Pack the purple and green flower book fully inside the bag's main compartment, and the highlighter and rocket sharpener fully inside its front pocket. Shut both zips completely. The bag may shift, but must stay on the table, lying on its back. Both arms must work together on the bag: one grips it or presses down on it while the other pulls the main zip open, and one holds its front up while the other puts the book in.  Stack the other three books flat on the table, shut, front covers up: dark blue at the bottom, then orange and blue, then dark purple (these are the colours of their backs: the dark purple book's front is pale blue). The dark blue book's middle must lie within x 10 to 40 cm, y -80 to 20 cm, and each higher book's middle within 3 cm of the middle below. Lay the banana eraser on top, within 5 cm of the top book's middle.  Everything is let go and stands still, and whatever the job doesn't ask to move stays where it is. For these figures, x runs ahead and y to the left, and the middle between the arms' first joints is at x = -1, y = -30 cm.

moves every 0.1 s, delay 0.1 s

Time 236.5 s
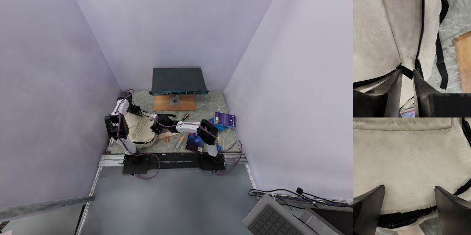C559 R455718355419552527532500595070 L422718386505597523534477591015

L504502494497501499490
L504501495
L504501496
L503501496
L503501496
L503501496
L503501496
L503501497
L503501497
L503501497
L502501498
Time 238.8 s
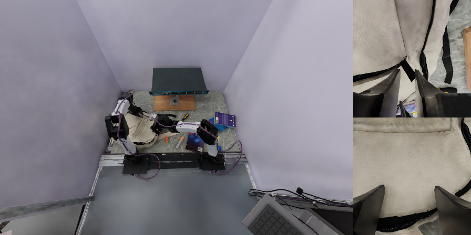C559 R455718355419553527532500595070 L425718383510598517535481592020

L493503502504499503500
L492501501504499504500
L492500502505499504500
L491497503505499504500
L491495505505499504500
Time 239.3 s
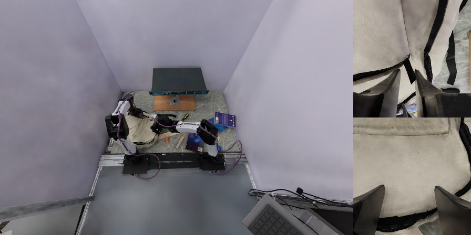C559 R455718355419553527532500595070 L426721381511598516535481592020

L490495507505499505481
L490495507505499505480
L490495507505499505489
L490495506505499505491
L490496506505499505491
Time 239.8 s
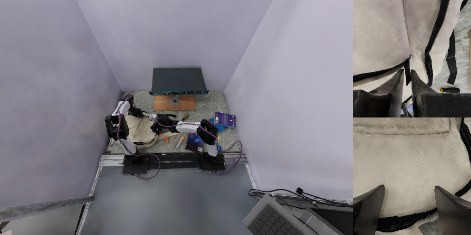C559 R455718355419553527532500595070 L426720380511598516535481592010

L490498506504499504491
L491500507503499504491
L492501506502499503491
L493501506502499503491
L494501505
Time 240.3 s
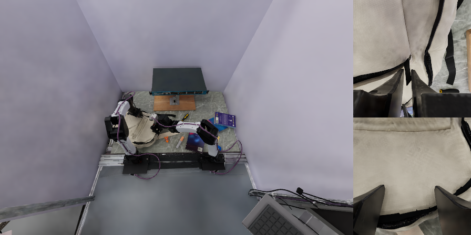C559 R455718355419553527532500595070 L425719381509598519535479591010

L496500504
L498500502
hold
hold
hold
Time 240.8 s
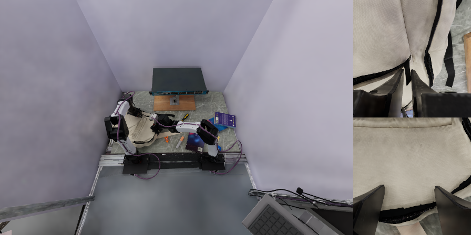C559 R455718355419553527532500595070 L423720382507598520535479591010

R489503495
R478507491
R475516490
R475519492
R483519498501501503500
R487521501500501504500 L502500500
R492519499 L499496490501500502491
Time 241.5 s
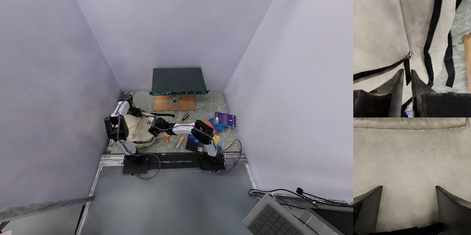C559 R449725353419552527531499595070 L423720382506598520535479591010

R497517497 L496492481502500504491
R502515496497501497500 L493489471502500506491
R502513495498501497500 L492485462501500508491
R503513495498501497500 L491487457499500508491
R503513495497501497500 L490493454497501508491
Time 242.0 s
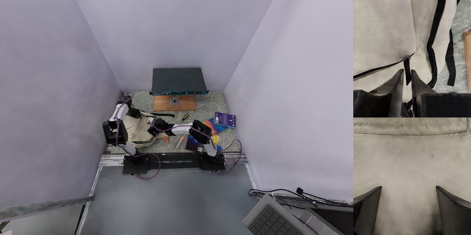C559 R447726353418550528531498595070 L422716378501596527536474590010

R503513496497501497500 L490498451496501507491
R503513496497501497500 L490501450495501507491
R504511496498500497500 L490503448494500507491
R504509497498500497500 L489503448493500508491
R504507497498500497500 L488505447493500508491
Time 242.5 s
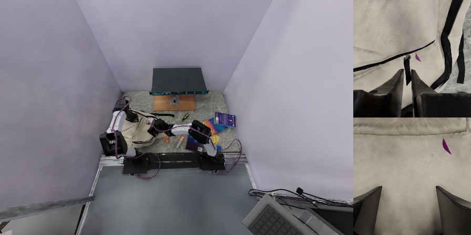C559 R447727353418550529532499595070 L419712366495594533537471588010

R504507497498500497500 L487507446492500508491
R504507497498500497500 L486509444490500508491
R504507497498499497500 L485510444489500507491
R504507497498499497500 L485511446489500506491
R504507498499499497500 L485511449489500505491
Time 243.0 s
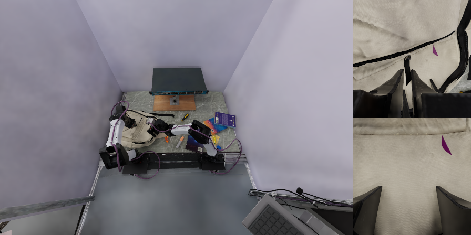C559 R447728353418550529533499595070 L416711354491593536538470587010

R505506499 L487510456490500505491
R505506501 L491509467491501504491
R505506501 L492509472492501504491
R505506501 L492508476492501504491
R505506501 L492507476493500504491
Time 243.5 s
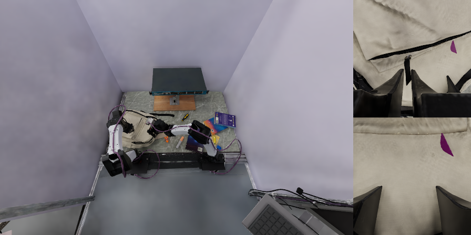C559 R447728352418550528532499595070 L413712344490594532539474588010

R505505501 L493506478494500504491
R504505502 L493506479495500503491
R504505502 L493506480495500503491
R504504502 L493505482495500503491
R504504501 L494505486496500503491
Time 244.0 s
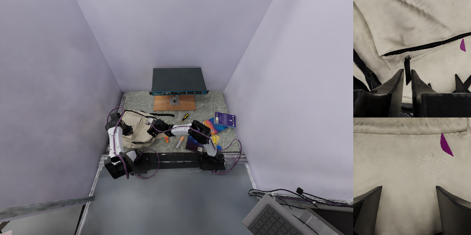C559 R447728352418550528532499595070 L412712339490595530539476589010

R504504501 L495505489496500503491
R504504501 L495505491497500503491
R504504502 L495505493497500503491
R504504502 L496505493497500503491
R504504502 L496504493497500503491
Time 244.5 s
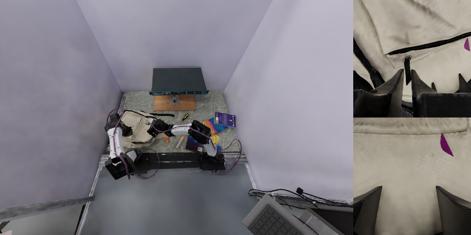C559 R447728352418550528532499595070 L412713338490595530539476589010

R504504501 L496504494497500503491
R504504501 L496504494497500503491
R504504501 L496503495497500503491
R504504501 L496502496498499503491
R504504501 L497501497
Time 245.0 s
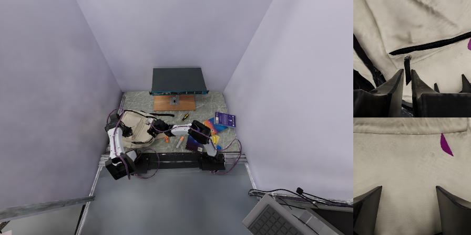C559 R447728352418550528532499595070 L412713337489595528540478589010

R504504502 L497501498
R504504502 L497500499
R504504502 L497500500
R504504501 L497499500
R504504501 L497499501
R509504503 L503499502
R514504505 L509499504
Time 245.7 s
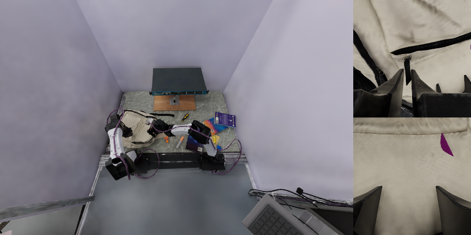C559 R447728352418550528532499595070 L412714336488595527540479589010

R518505506 L513499506
R520504505 L515499507
R522505506498501497500 L517499507501497497491
R521505506498502496500 L517499507502497494491
R521506508498503495500 L519499507502498493491
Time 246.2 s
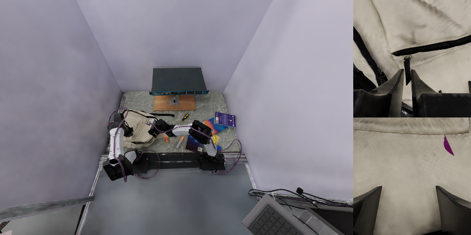C559 R448727351416547526529499596070 L412714336481595525541485590010

R522507509498503495500 L521499507502499492491
R523507510498503495500 L523499508502500492491
R525507511498504495500 L526499508502500491491
R522508511499504495500 L524499507502500491491
R520508510499504495500 L522499506502500490491
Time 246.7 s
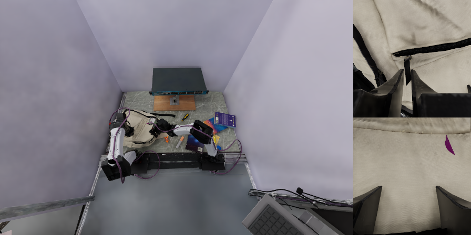C559 R450727352415547524528500596070 L414714337478594525541485590010

R517508510499504495500 L520499505502500490491
R517508510499504495500 L520499505502500489491
R517508510499504495500 L520499505502500489491
R517508510499504495500 L520499505502501490491
R517508510499504494500 L520499505502501490491
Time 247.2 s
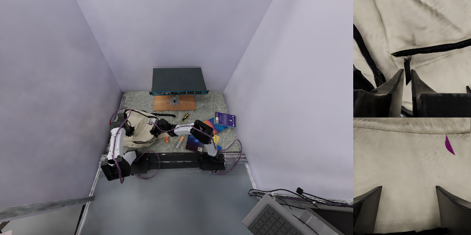C559 R451727352415547524528500596070 L414714338478594525540485591010

R517508510499504494500 L518499504501502490491
R516508510499504495500 L517499503501502490491
R516508509499504495500 L516499502501503491491
R516508510499504495500 L516498502501503491491
R515508509499504495500 L515498501501503492491
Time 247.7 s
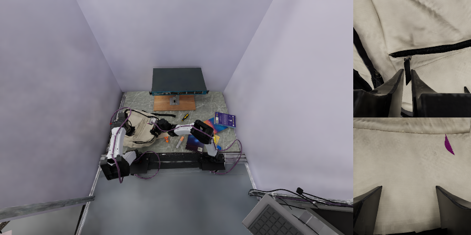C559 R451727352415547525528500596070 L415714338478594525538484591010

R514507508499504495500 L513498501501503493491
R512507507499503495500 L510498500501502494491
R511506506499503496500 L506498500500502496491
R510505505499503497500 L504498499500501497491
R509505504499502497500 L503498499
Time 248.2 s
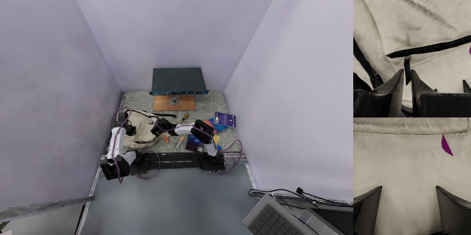C559 R453727353417549526529500596070 L418714339484595527539481590010

R508505503499502497500 L501500498
R507504503499502497500 L500500498
R507504503499502498500 L499501497
R507504503499502498500 L499501497
R507504503499502498500 L499501497
R507504503499502498500 L500501498
R507504503499502498500 L500501498
R507504503499502498500 L500501498
R507504503499502498500
R507504503499502498500 L497501495
R507504503499502498500 L495500491
R507504503499502498500 L495500492
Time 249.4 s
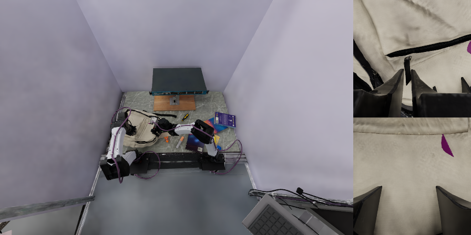C559 R453728354417549526530500595070 L419713339486595528538479590010

R507504503499502498500 L495501492
R507504503499502498500 L495503493498502503521
R507504503499502498500 L495505493497501503521
R507504503499502498500 L495505493497501504519
R507504503499502498500 L488504497498499508500
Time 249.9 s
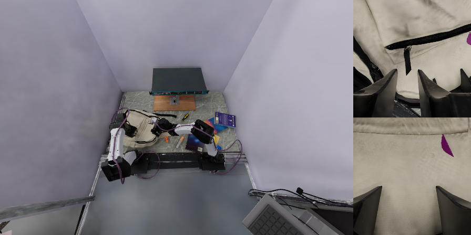C559 R453728354417549526530500595070 L421713338493596528539477589029

R507504503499502498500 L486504498499499509500
R507504503499502498500 L487504498499498508500
R507504502499502498500 L488504499499498507500
R506489500499502498475 L490504499499498506500
R504474498499502498475 L493503501500499504500
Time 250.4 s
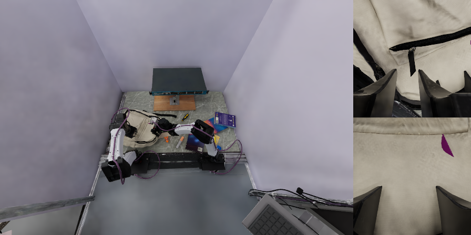C559 R453728354417549526530500595067 L419713337490596527539479589029

R503466496499502498482 L496501502
R508455494498506498500 L499486500
R514446495499510500500 L502471497
R519446497500515501500 L504464498502507504530
R521450499501517503500 L506463500504513508530
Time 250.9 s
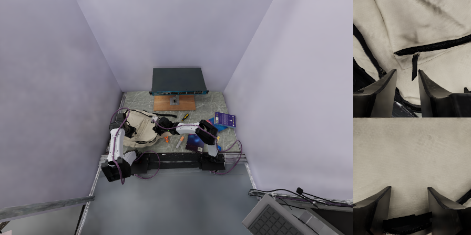C559 R460724352425560528536502593046 L418711336486595527540481590034

R523457502502519504500 L507475499504518512522
R523460504503520506500 L507483499503520513500
R518454506505519508500 L503486501504520514500
R512446507507519511500 L501486504505521515500
R508440509508519514500 L501486507506521515500
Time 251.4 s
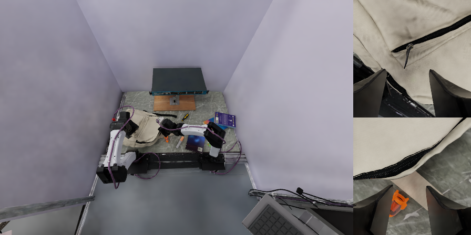C559 R477725349444573539557500582046 L420704337480591535562484577059

R508440510508519514500 L501486509508522516500
R509444509508519514500 L501487511508522516500
R510447509508519513500 L501488511508521516500
R511450508508519512500 L501491510506521516500
R512450508507519512500 L501494510505521517500
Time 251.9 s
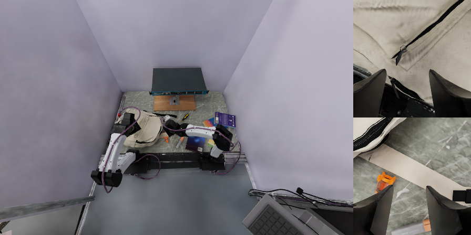C559 R490720349458576550574497567046 L422700339476584549583492555059

R512451509507520512500 L501494510505520518500
R512452508507520512500 L501494510505520519500
R511455508508520512500 L501494510505519520500
R509456507508520512500 L500494510504518520500
R504458506509520513500 L500495509503517521500
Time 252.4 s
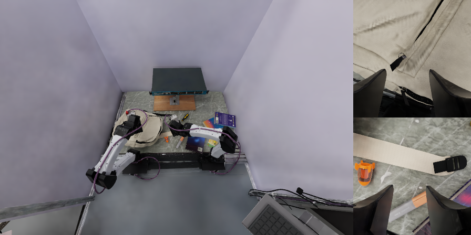C559 R503717347476579557587492548046 L424700341474576559595510529059

R501461504509520513500 L499495509503516522500
R495462504509518514500 L500496509503515523500
R490462505510517515500 L499496509503513524500
R485462506511516516500 L499496509502512524500
R481462506512516517500 L498496508502511524500
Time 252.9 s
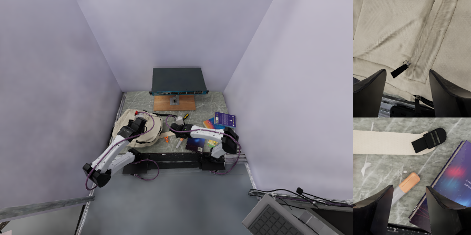C559 R513717344494580559595486529046 L425699343469568567593535507059

R478464506511515517500 L498498508501510525500
R478468506511515517500 L498499507501510526500
R477472506510514516500 L498498507502510526500
R476477504510514515500 L498498507502509526500
R475479503510514515500 L498497507502509526500
